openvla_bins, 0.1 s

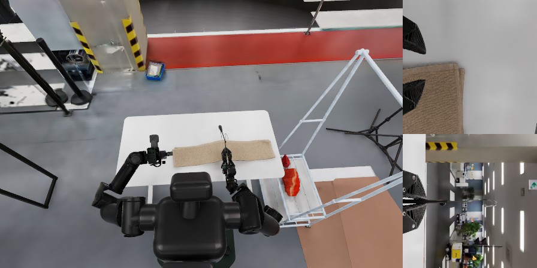R 164 103 1413, -8 -90 43, 100 -7 3, 5. L -232 138 1421, 19 4 98, 97 -14 -18, 40. Camera 1411, 0 -51 -86

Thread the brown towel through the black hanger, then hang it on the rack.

128 121 116 128 128 128 0 126 126 124 136 135 131 107
